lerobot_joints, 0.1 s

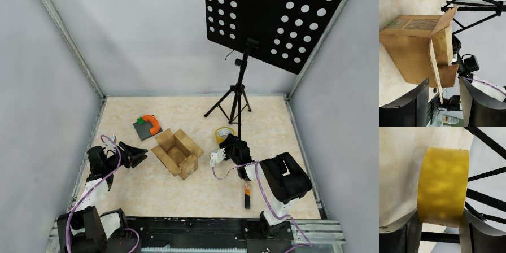R joints 20 101 30 44 -3 -93, 409 -184 57, 81 35 -47, 42 21 88, 46. L joints 16 65 23 15 57 -63, 284 221 166, 68 -68 -26, 14 -23 96, 39. Camera -111 -12 986, 54 3 -84, 1 -100 -3
{"right_j1.pos": 20.4, "right_j2.pos": 100.8, "right_j3.pos": 29.9, "right_j4.pos": 43.8, "right_j5.pos": -2.5, "right_j6.pos": -93.3, "right_grip.pos": 52, "left_j1.pos": 15.9, "left_j2.pos": 65.1, "left_j3.pos": 23.5, "left_j4.pos": 15.2, "left_j5.pos": 57.5, "left_j6.pos": -62.6, "left_grip.pos": 44}

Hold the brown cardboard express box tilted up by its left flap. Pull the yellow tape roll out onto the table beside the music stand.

{"right_j1.pos": 19.8, "right_j2.pos": 100.5, "right_j3.pos": 27.8, "right_j4.pos": 47.5, "right_j5.pos": -5.3, "right_j6.pos": -93.5, "right_grip.pos": 70, "left_j1.pos": 16.1, "left_j2.pos": 65.2, "left_j3.pos": 22.9, "left_j4.pos": 10.7, "left_j5.pos": 60.2, "left_j6.pos": -61.2, "left_grip.pos": 44}
